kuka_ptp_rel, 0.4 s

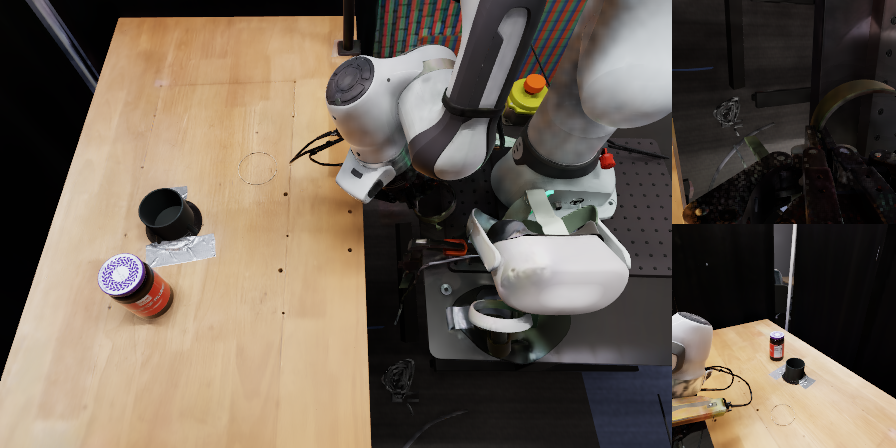R joints -16 5 25 -168 -5 151 -80, 218 46 17, -36 -6 -93, -93 -6 36, 4. Camera 326 463 725, 4 -45 -89, -100 -7 -1

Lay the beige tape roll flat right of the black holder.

PTP_REL {A1 0.13, A2 -3.92, A3 -2.39, A4 7.04, A5 1.48, A6 -9.14, A7 -0.84}
GRIP(0.3)
